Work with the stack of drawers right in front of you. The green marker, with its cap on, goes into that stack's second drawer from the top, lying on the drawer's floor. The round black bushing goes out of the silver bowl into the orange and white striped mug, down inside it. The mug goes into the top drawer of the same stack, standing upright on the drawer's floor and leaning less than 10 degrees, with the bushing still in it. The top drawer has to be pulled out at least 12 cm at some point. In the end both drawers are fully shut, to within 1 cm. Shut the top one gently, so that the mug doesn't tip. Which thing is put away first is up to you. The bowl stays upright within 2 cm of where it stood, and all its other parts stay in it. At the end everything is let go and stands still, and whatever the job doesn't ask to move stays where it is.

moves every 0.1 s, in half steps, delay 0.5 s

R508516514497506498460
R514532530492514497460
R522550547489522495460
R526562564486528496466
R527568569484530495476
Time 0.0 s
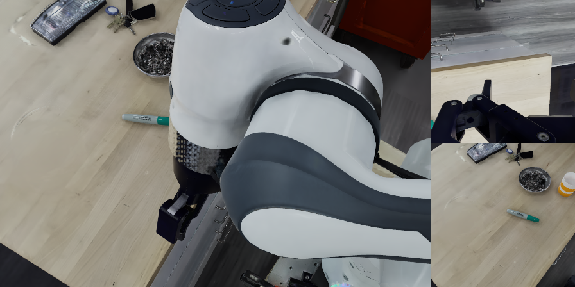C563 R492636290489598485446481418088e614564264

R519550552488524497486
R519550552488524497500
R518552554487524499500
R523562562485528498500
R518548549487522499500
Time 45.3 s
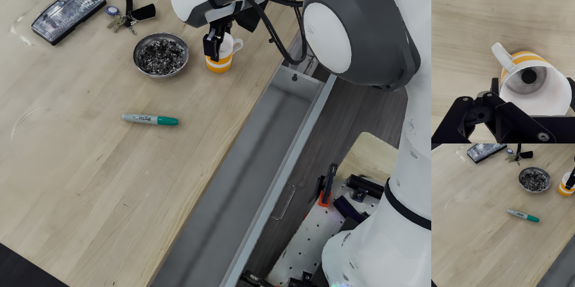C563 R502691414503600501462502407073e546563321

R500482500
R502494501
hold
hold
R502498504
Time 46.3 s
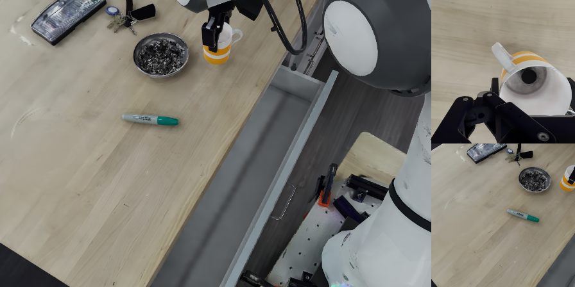C563 R501682413501600501462501407073e549560318

R493498500
R494500501
hold
hold
hold
hold
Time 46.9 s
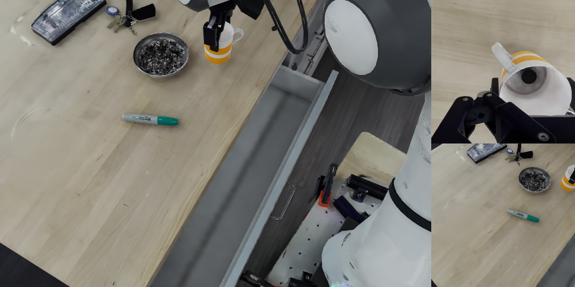C563 R501682413500600501463501407073e549560318

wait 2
R495502478
R495502456
R492502426
R493500403500500500490
R493496391
R495494388506498502490
R500494388507498500490
R505494392507498500490
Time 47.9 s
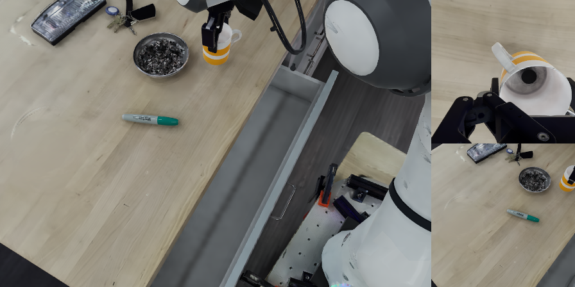C563 R500683411500600500464500407073e550560317

R505494392507498500490
R505496392509498501490
R504496393509498501490
R504496393509498501490
R504496393509498501490
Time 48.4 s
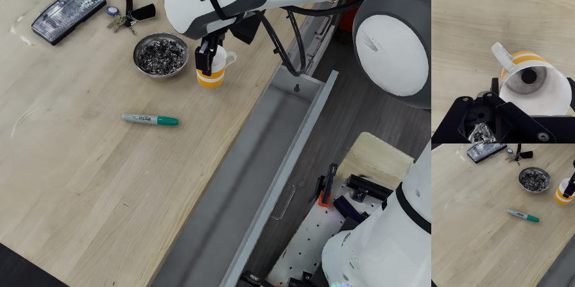C563 R496683390500600497466497406073e554555309

R504496396509500501490
R502498395509500501490
R502498395508498503490
R501498397508498503490
R503498398508498503490
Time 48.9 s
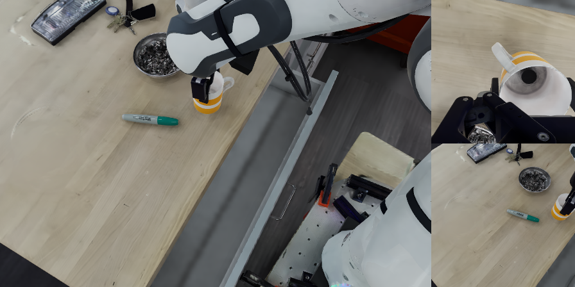C563 R495683374501600497468498405073e560552301

R503498398508498503490
R502498400508498503490
R502498400508498503490
R499498400508498503490
R499500400507500504490
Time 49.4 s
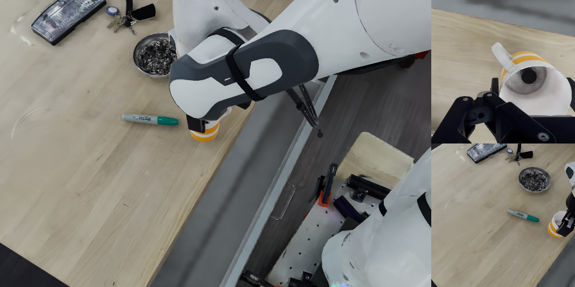C563 R493683355501600497469498405073e567550293

R499500400507500504490
R498500399506500506490
R498500399506500506490
R497500396503500507490
R495500395503500507490
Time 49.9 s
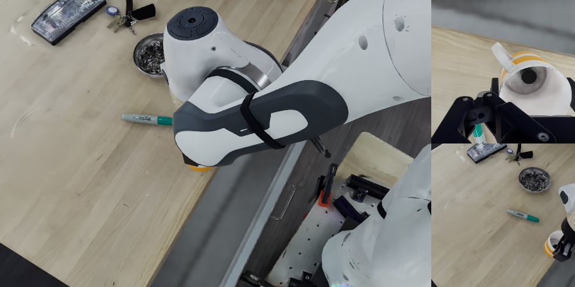C563 R492683337502600499472499404073e573550286

R496500398503502507490
R496502398503502507490
R498502399501502506490
R498502399501500506490
R498506402501500506490
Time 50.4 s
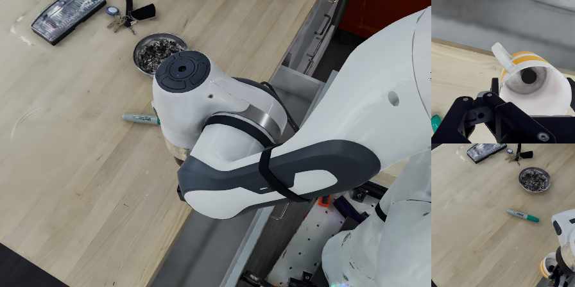C563 R490683319503600500475501403073e578550281

R498510402
R500510417501502506490
R499524426501502506490
R500536433501502506490
R503558450501502506490
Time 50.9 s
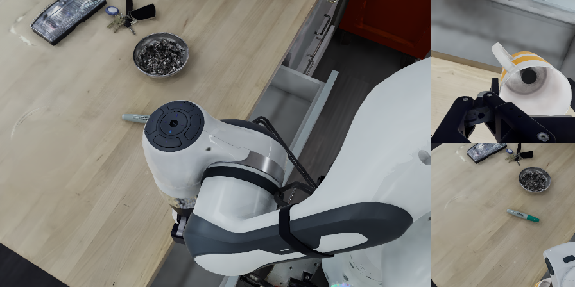C563 R488683300502600501477501403073e582550278

R505576463
R509594486
R511604502
R509588508
R508590514
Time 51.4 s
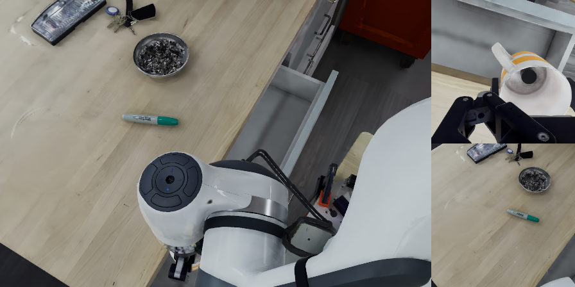C563 R488688286501600502479502402073e579550278

R505594518
R505576515
R505584508
R503588502
R499592497
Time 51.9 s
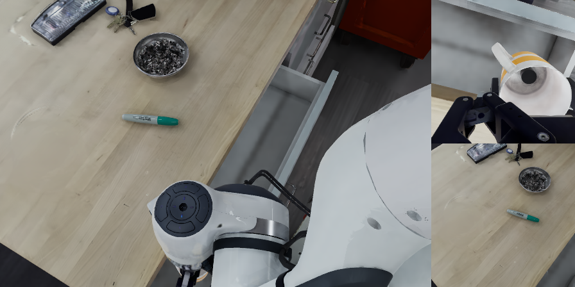C563 R489701285501600501478501403073e567550281

R499598497
R499590494
R499582490
R498564489
R498550489
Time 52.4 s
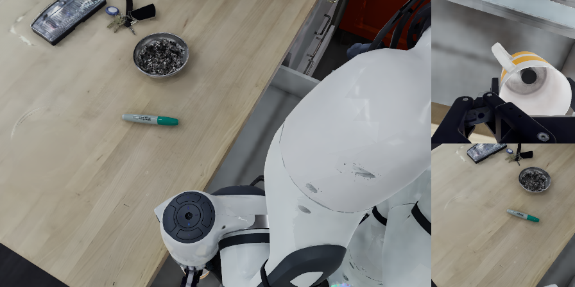C563 R490716288500600503478503402073e547555288

R498540492
R500536493
R502526494
R502516494
R503510495498500503515
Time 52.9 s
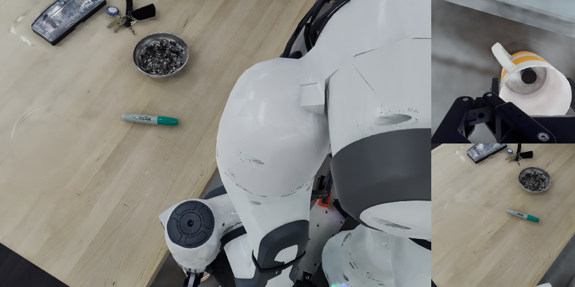C563 R490727288501600502477502403073e533561291

R506508494498500503515
R506476494498500503515
R506446494499500502510
R508414495
R511388502
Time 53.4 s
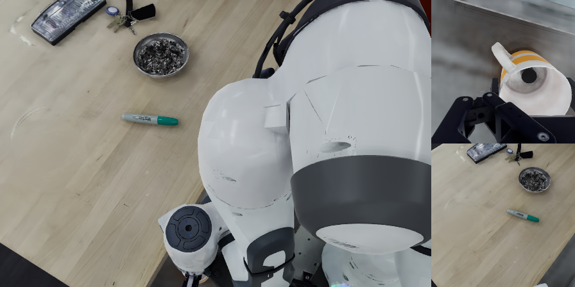C563 R489731288501600502477502403076e528563290

R517374511
R527372517
R536406518507496500500
R536440518507494500500
R534470517507496500500
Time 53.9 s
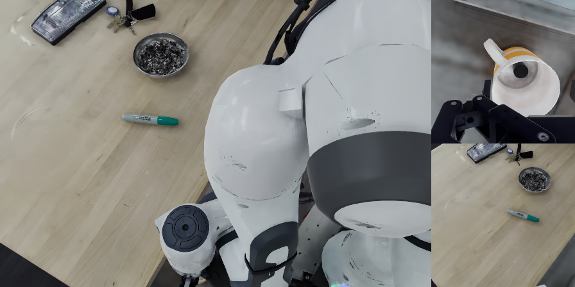C563 R486724285500600499476499403088e535560291

R531490515
R526498512
R522500509
R516498508
R508496505
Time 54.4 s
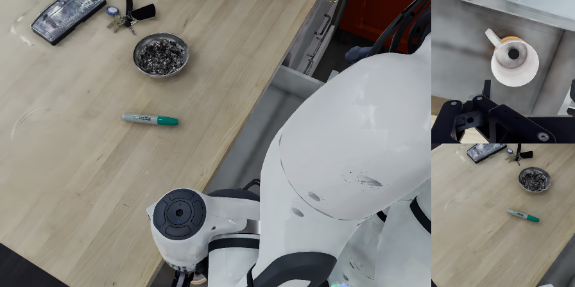C563 R487709285499600500476500403088e554552285

R503494502
R500496500
hold
hold
hold
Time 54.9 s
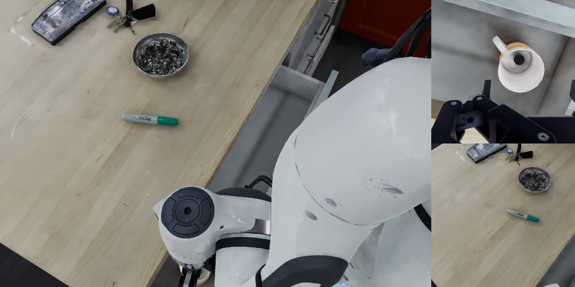C563 R490709287500600501477501403088e557551283

hold
hold
R508500491503502495460
R518500483509504489460
R535498468519508477460
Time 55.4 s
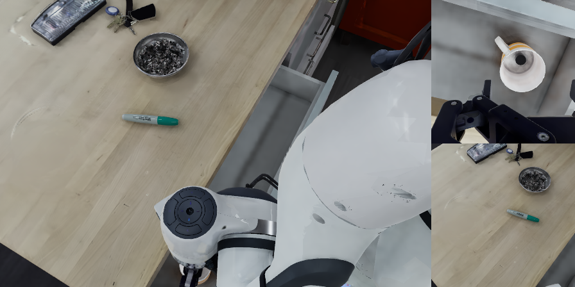C563 R490708287500600502477502403088e558551282

R543492458531512470460
R546488453537514467460
R544486452540516466460
R544486452541516465464
R543490447540516464474
R543496440537516464483
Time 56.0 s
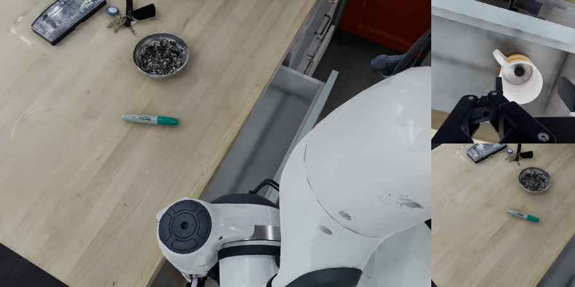C563 R497709282514599510475513404051e558551280

R541504436535516463493
R527528446528512470500
R513550456521510478500
R498578473511508486500
R490596486505506492500
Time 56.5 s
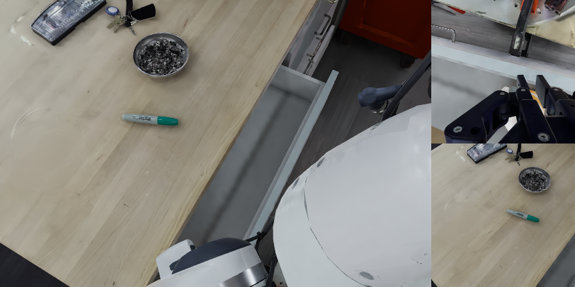C563 R509704274538587532474543413010e552553279

R479582499503506495500
R472562503
R462544504
R457530508
R454524513505498508500
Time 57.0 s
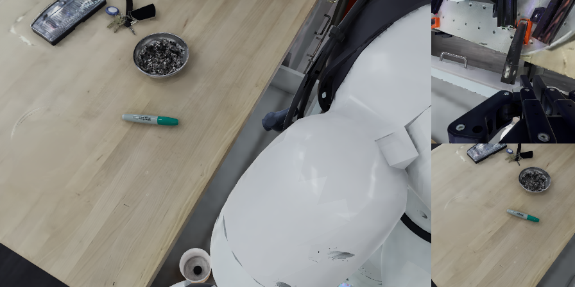C563 R513709269548579539477554419010e538558284

R456522517506494509500
R447522528512488519500
R438524539518482528500
R427524548522478540500
R423522555523472545500
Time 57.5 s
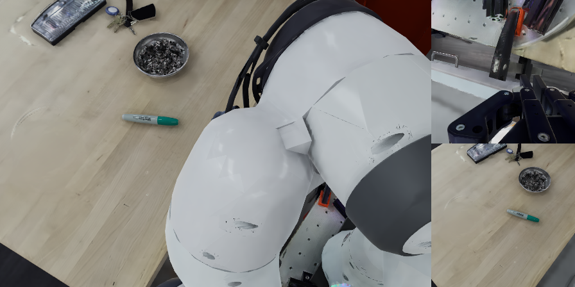C563 R509715270551578537476554419010e528564288

R421520557523470550500
R426514557522468552500
R430510555522468552500
R434506553522468552500
R435504551520470551500
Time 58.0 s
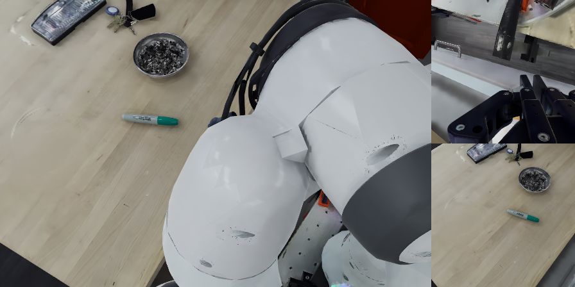C563 R503717275537579549477559423010e527564286

R436504549518470549500
R439504544515472543500
R441504541514476537500
R447504535509482527500
R450506530507488519500
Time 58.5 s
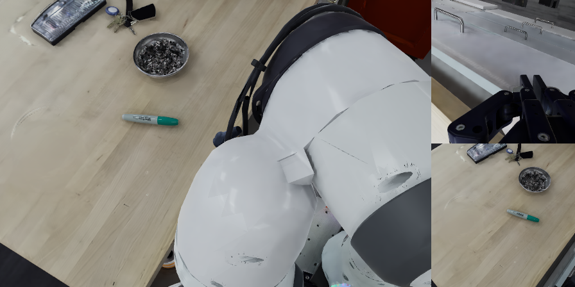C563 R491719286501575567474564428010e528564282

R453508525504492512500
R453510522502496508500
R452512519500496507500
R449514520500496504500
R457516515500496504500
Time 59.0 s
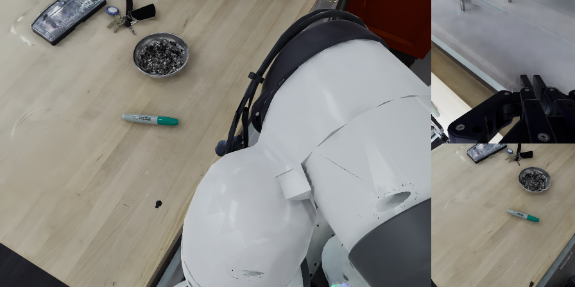C563 R483718292481568571471565430010e527564281

R466516509
R473516505
R473516505499494502500
R498514522493488489532
R522512540489482476532
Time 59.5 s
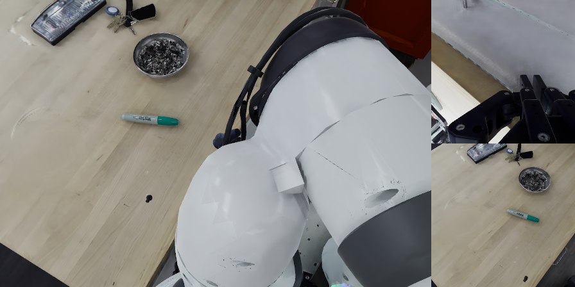C563 R478717295479567572469565431010e527564282

R527510543487482475530
R545502557483480470521
R558494558481478467511
R549492545482480472500
R559490545482478469500
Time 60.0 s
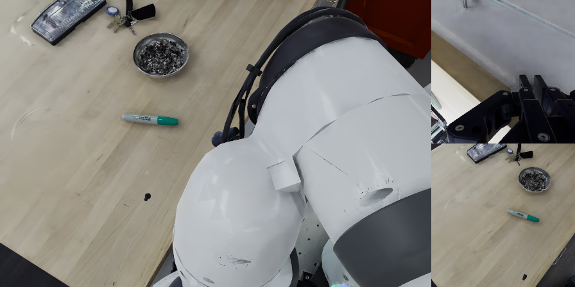C563 R479718296480568571473565429021e527564283

R569490541479476466500
R561494531482478472500
R567498536480478468500
R575500535478476464500
R562504525480480471500
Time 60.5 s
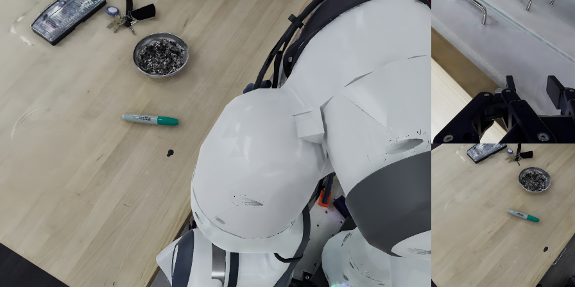C563 R488718308490577563494563422042e534560289

R566514527479480470500
R568524524477476469500
R573546523475472465500
R575562524475468465500
R555556511478474474500
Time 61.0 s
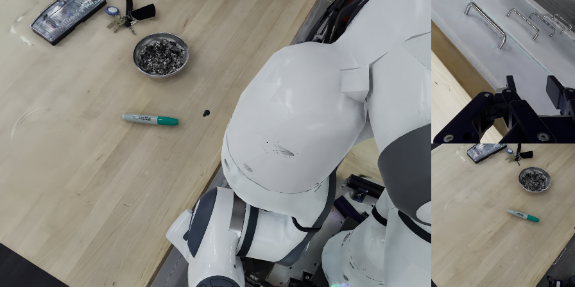C563 R498717316499582557514556418042e541557292

R550574503479474477500
R544586497477470476500
R537586497478472479500
R537600497478472479500
R537608497477470481500
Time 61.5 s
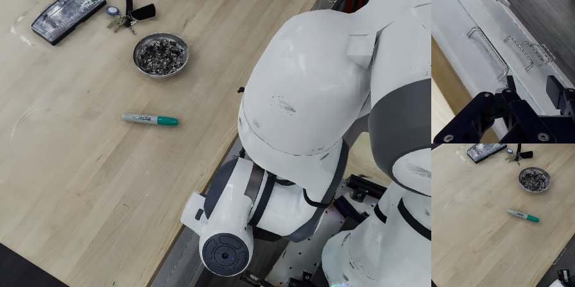C563 R511722323508587549538543418042e540558299

R535612496477470481500
R538618496477470481500
R539622499477470481500
R535606496479474484500
R534604503481472488500
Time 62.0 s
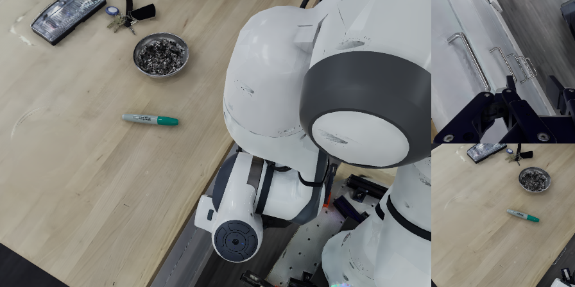C563 R517734325511589545557532424042e530566307

R532596506484470492500
R527582505486476496500
R525572509490480501500
R521564511492480505500
R520556510494482506500
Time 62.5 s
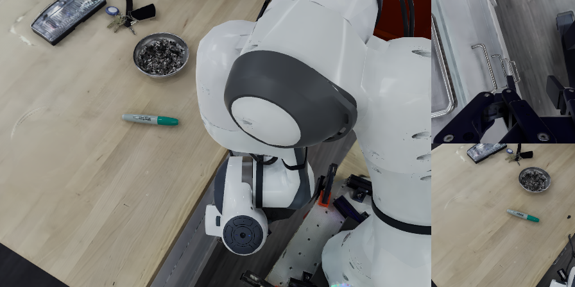C563 R521748326511591541571522433042e520577316

R518548505494486506500
R515540502496488507500
R512534500495490508500
R510530499496490510500
R510528499495490511500
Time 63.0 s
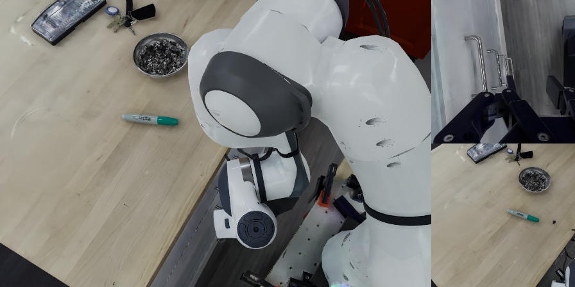C563 R523758330504592540581520445042e516587324

R510528499495490511500
R512526496495492508500
R516524489492496505500
R517520485492498502500
R516518482492500502500
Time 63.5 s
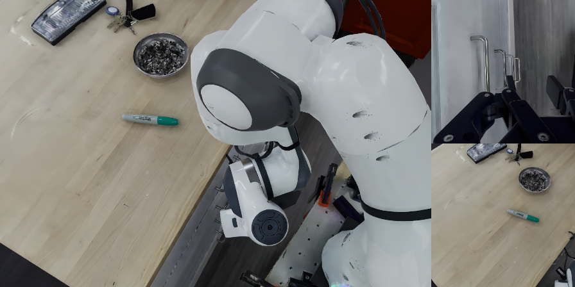C563 R522761334496591542584525452042e516591328

R515516481492500502500
R515516481492500502500
R517516485493500500500
R514512490
R508506495
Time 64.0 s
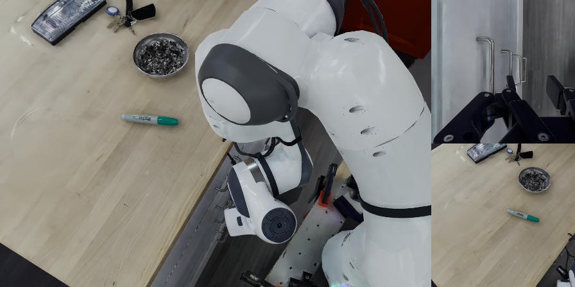C563 R522763336492590542585529456042e516593330

hold
hold
R496498502
hold
hold
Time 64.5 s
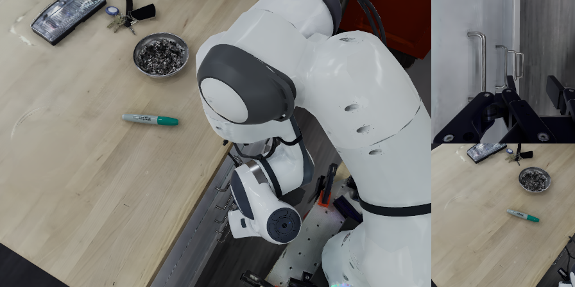C563 R524765333491592539585527455042e516594331

hold
hold
R490502505501500503500
R478504512504500505500
R457512523505500510500
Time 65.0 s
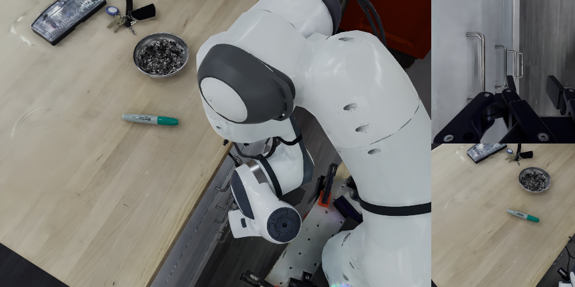C563 R524765334491591539585528455042e516595331

R443520530508500514500
R433526535510500518500
R430532539512502519500
R451542528509502513500
R472550518506502509500
R490560508e492564531
R498566503e492570531
R507554497
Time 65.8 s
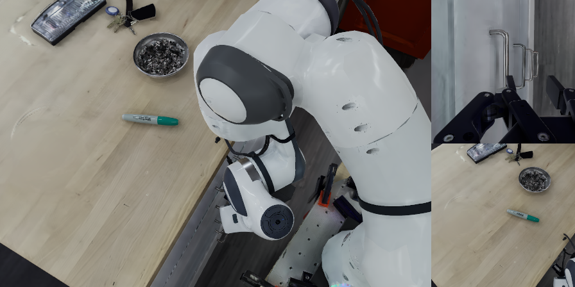C563 R512767340483588543582537456042e515597332

R513538494
R528520485501500498500
R540508478499500497500
R557506470499500494500
R573506459496500491500
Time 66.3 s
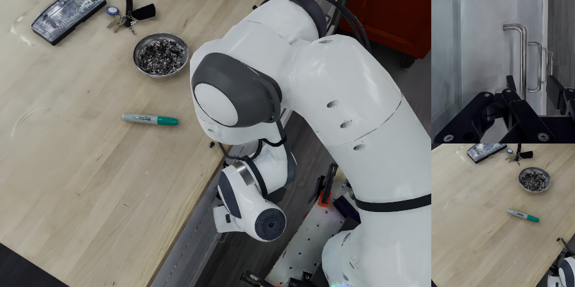C563 R511775341481588544581540456042e514604335

R587504453495502490500
R594504448495502490500
R579502458496500491500
R561502467497500493500
R539482480
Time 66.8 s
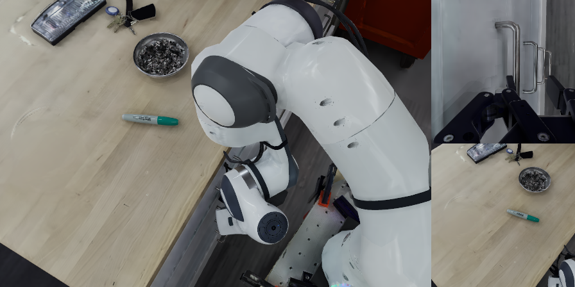C563 R514776339481588544581539457042e514607336

R521464490
R509434486499500497500
R498408480497500493500
R485378467494500491500
R475356458494498487500
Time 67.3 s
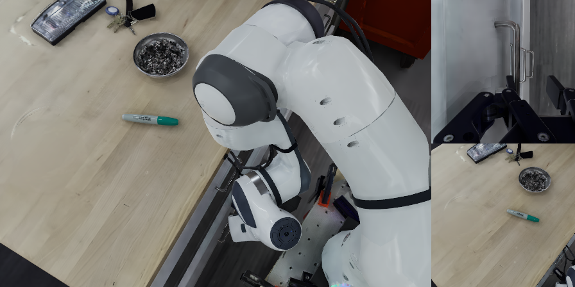C563 R522776334485589542582535455042e515605336

R467348455494496487500
R462348455496496488500e559346403
R457384478502496497500
R461422499508496503500
R469456511510498506500
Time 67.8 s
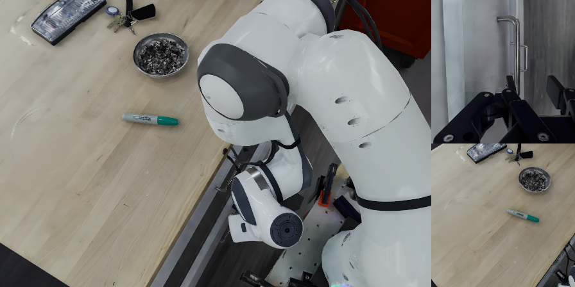C563 R521766330488592537583529453042e517595332

R479480515508500505500
R483492513510500504500
R481494514508500505500
R480496516508502505500
R480496516508502505500
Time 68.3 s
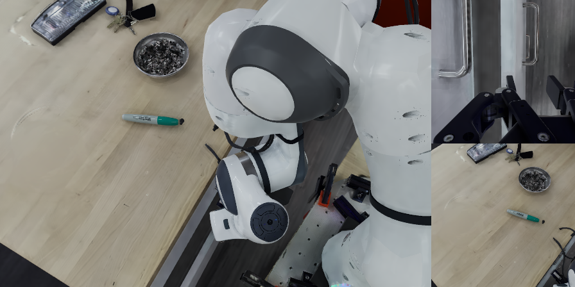C563 R511748326488593535584528454042e523578322

R479498515507502507500
R480500513507502507500
R485500509506502506500
R491500506507500504500
R495502504
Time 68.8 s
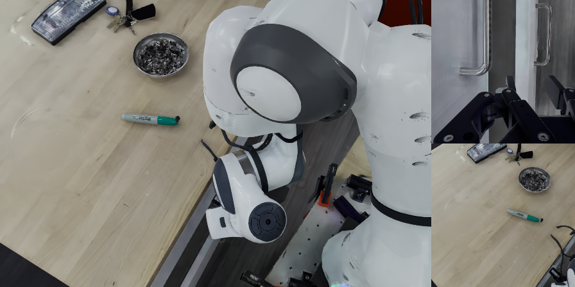C563 R508747328485592537584531455042e524577322

R498502503
hold
hold
hold
hold
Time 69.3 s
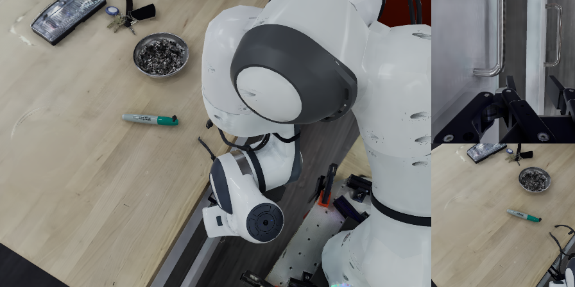C563 R506747329483591539583534455042e524577321

hold
hold
hold
hold
hold
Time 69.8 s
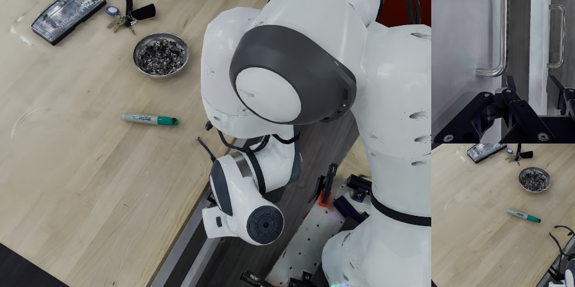C563 R505747329483590540583536456042e524577322

R499502502
R499506502
R499516502
R497524501
R497534501
R496542500
R496546500
R494548498
R499544497
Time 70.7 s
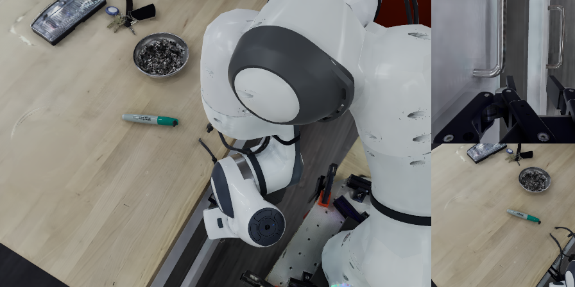C563 R506748329482589541582536456042e523578322

R503540495
R513530491
R517520487
R522514488
R526508486e504508517
